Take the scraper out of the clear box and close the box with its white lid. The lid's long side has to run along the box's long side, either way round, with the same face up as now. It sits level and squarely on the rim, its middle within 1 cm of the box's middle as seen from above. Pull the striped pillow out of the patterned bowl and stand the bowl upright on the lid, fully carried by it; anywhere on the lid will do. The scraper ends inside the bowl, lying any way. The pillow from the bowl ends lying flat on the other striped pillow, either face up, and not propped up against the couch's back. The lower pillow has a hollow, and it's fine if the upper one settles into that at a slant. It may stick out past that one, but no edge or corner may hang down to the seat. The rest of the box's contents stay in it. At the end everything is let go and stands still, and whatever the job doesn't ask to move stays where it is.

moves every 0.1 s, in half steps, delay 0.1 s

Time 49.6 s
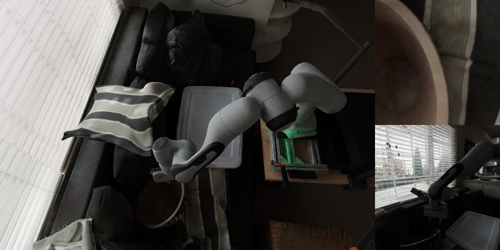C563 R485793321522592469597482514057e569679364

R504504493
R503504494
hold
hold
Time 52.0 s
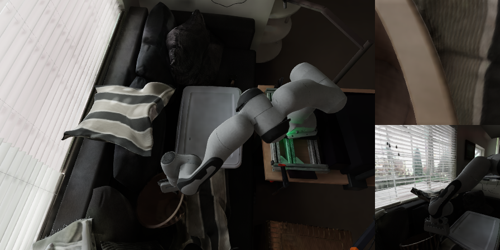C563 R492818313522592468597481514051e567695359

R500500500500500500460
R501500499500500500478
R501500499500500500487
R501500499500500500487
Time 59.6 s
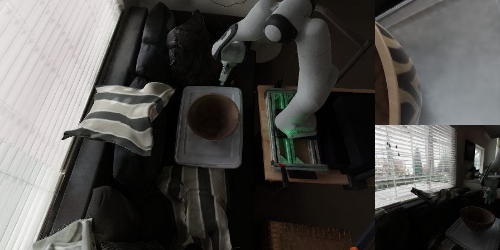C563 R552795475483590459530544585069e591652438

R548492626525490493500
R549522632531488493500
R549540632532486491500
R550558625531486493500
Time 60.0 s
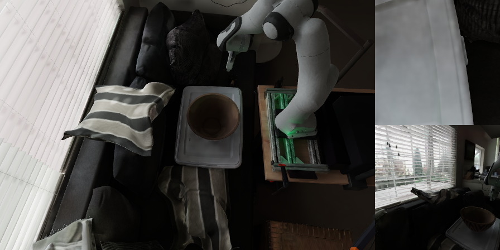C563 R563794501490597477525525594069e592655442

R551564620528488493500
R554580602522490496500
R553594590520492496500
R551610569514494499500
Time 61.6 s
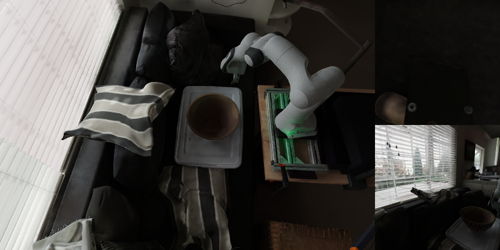C563 R587867539498600505514495599069e594726470

hold
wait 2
R493508502497500500509
R485514502497500500509
R473524506500500500507
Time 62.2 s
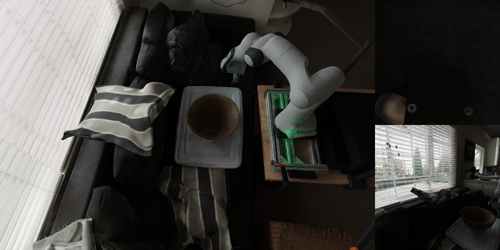C563 R586867539498600504514497599074e594727469

R469530507
R479526505
R490518505
R499512504
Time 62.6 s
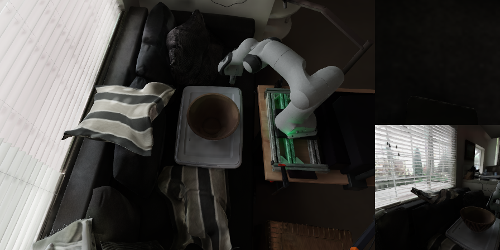C563 R581872540498600504514496599077e593734467

R496514504
R497512503
R500506500
hold
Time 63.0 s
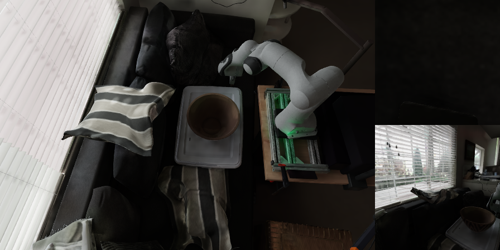C563 R581874540498600504514496599077e594737466

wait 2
R500500500500502500494
R500500500500502500494
R500500500500500500489
R500500500500500500489
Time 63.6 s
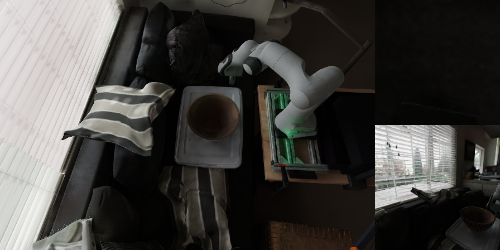C563 R581874540498600504515496599066e594737466

R500500500500500500489
R500500500500500500489
R500500500500500500489
R500500500500500500489
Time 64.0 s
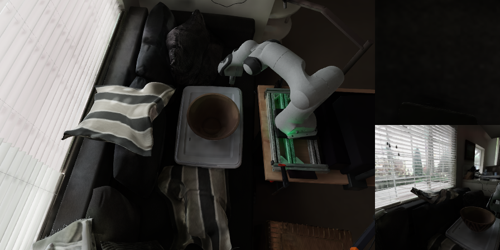C563 R581874540498600504515496599041e594737466

R500500500500500500489
R500500500500500500489
R501494499500500500489
R500496500500500500494
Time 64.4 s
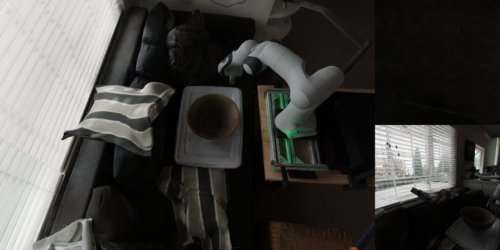C563 R581874540498600504515496599034e594736466

R500496500500500500494
R499470499500504500494
R500442497500508500504
R498398496500512500500
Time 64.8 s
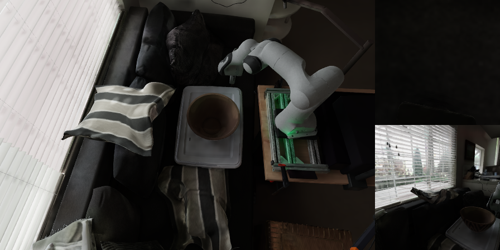C563 R581871540498600504517497599034e593732467

R498382493500512500500
R497372479499516499500
R494370465499518499500
R483370432499524499500
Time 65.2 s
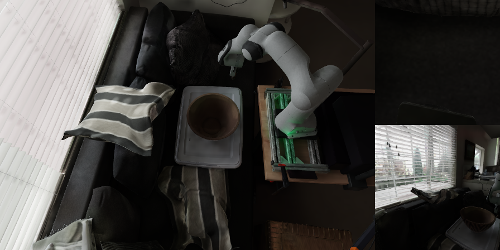C563 R580847538498600504527497596034e587708466

R475370408499528499500
R471374388499528499500
R469374384499528499500
R469376384499530499500
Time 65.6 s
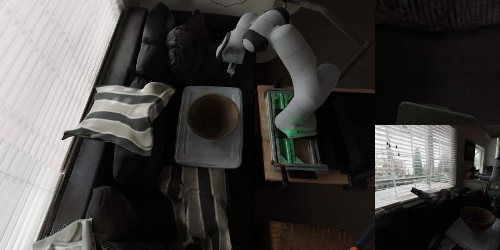C563 R574821520499600502546499589034e581680452

R469376384499530499500
R465382380499528499500
R465386380499528499500
R460406373500528497500
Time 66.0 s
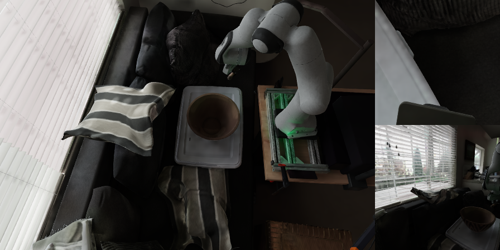C563 R567796496499600501565500576034e582656429

R451424368500528497500
R443454363500524497500
R437472366499522499500
R436490370500520500500
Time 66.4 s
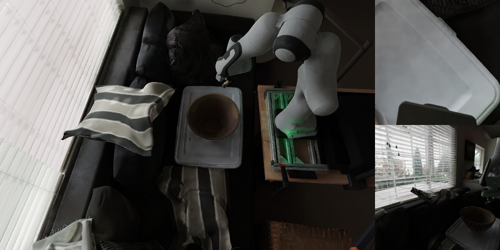C563 R556783468500600500578500562034e590643408

R435500372501520499500
R432506369501520499500
R429508369500518500500
R442542397501514501500
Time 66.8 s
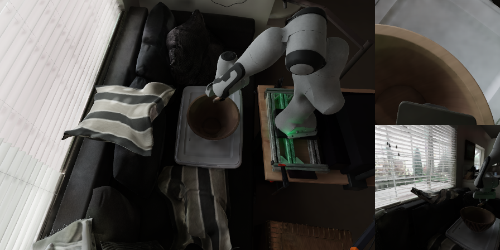C563 R543783440500600499586500550034e591642395

R455576422501512501500
R477612469503508500500
R484618491
R492618506
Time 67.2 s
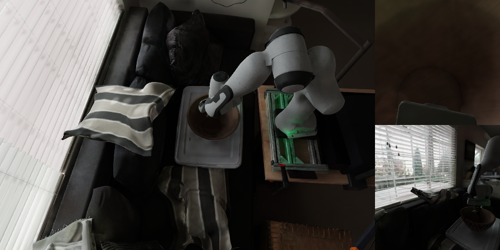C563 R536799426501600500590499544034e579654387

R493618505
R491602498
R491586498
R492554500
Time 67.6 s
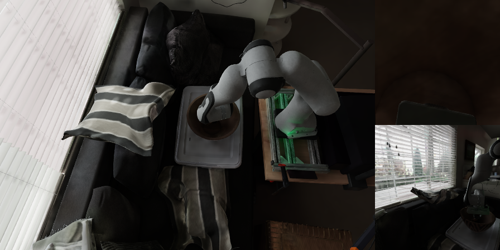C563 R536822426501600500590499544034e564671393

R493538502
R496518502
R496506499
R496498499
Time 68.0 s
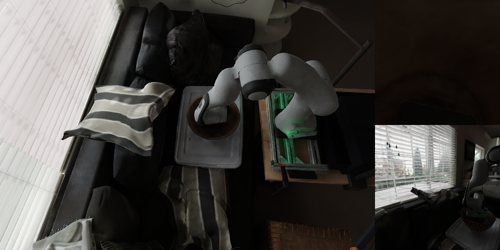C563 R535829427500600500590500544034e560678396

R496498499
hold
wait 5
R500500500500500500533
R500500500500500500533
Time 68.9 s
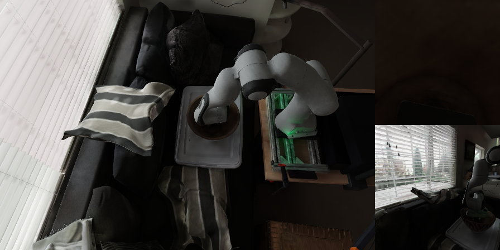C563 R535829427500600500590500544037e560678396

R500500500499500499525
hold
hold
hold
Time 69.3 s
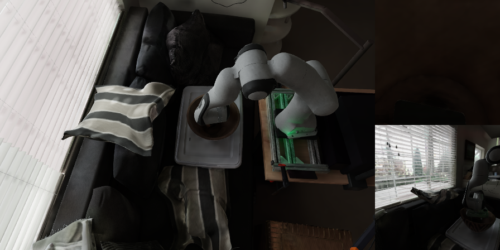C563 R535829427500600499590500544065e560678396

hold
hold
hold
R500468500
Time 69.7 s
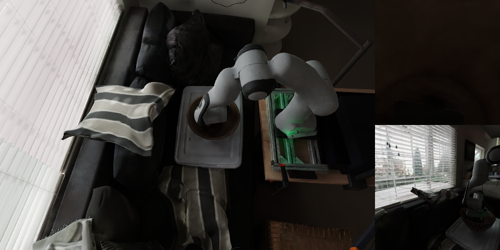C563 R535829427500600499590500544064e561677395

R500436500
R500392497
R504376496
R505370507497496500500
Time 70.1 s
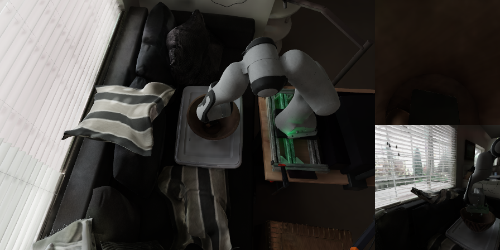C563 R534814427499600499590501544064e568665393

R504370514495492503500
R498372538486482509500
R496374550481472512500
R492374560478468515500
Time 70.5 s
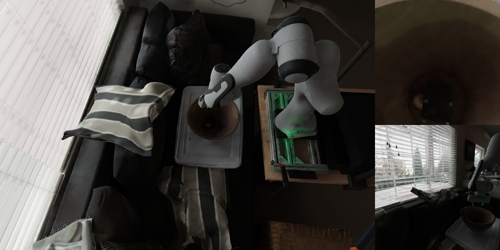C563 R534787431495600493585508553064e588645394

R493376558478468515500
R489378554477470517500
R486380557476472518500
R465414552470484527500
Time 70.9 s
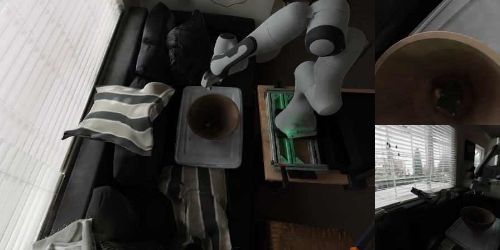C563 R532761442485595474569529567064e608634407

R450448538467498534500
R435502522465512539500
R431524514467520537500
R430534512467524537500
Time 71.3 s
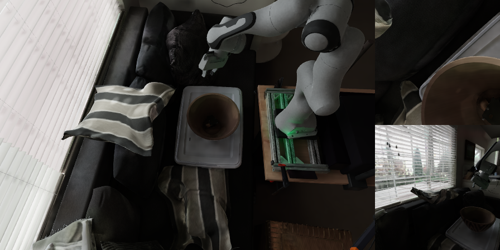C563 R522752449462580453558560555064e607635411

R431534511467524537500
R431532511465526539500
R431534511465526536500
R431536511465524536500
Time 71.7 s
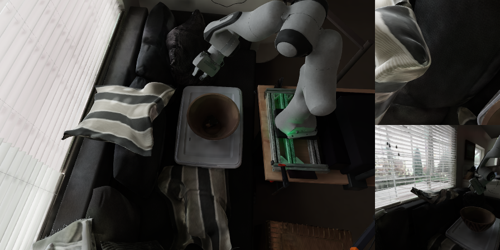C563 R508758451434552445546585526064e591643414

R431536511465524536500
R461524508481516521500
R489510503496504504500
R499490499
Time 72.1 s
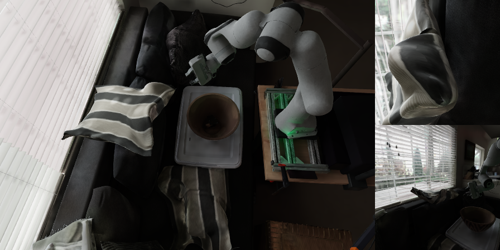C563 R498764452419528448530595504064e580654420

R500496500
R504510501
R501506501
hold
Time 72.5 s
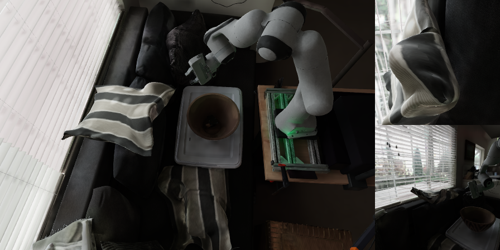C563 R498763452420529448531595504064e581653419

hold
hold
hold
hold
R484508494500500500515
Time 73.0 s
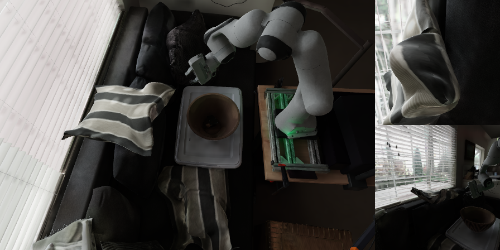C563 R498763452420529447531595504064e580653419

R467514486499500501515
R444522479499502501508
R432526477
R429524471
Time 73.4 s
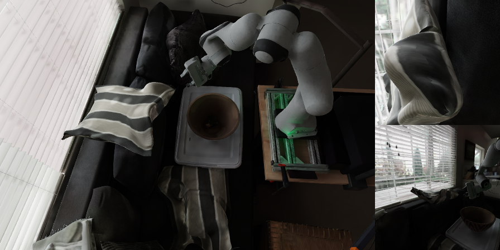C563 R491766449420527447530595503078e577656419

R429524469
R437522468
R442520469
R456514474
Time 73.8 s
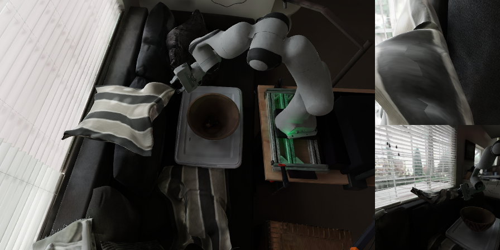C563 R477771442420528447530595503077e571662417

R468510482
R485504492
R494500500
hold
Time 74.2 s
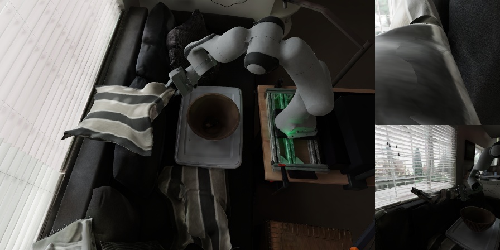C563 R472772439419528448530595503077e569665415

hold
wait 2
R500500500499500501460
R500500500499500501460
R500500500499500501460
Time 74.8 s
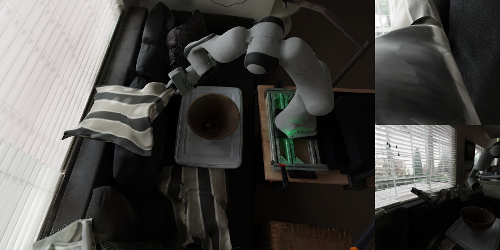C563 R472772439419527448530595503052e569665416

R500502500500500500460
R500500500500500500472
R500500500500500500473
R500500500500500500474
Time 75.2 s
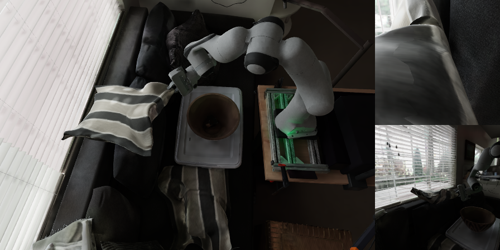C563 R472772439419527448530595503027e569665416

hold
R503480500499500507490
R504458501497500516490
R509426502494500527490
R512410505495498533490
R520404499495498533490
